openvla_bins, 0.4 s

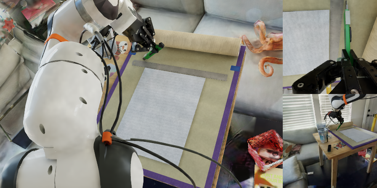R 43 -147 842, 59 46 66, 31 -89 34, 8. Camera 724, -22 -52 -82

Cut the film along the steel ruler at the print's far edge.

130 129 128 128 128 128 1
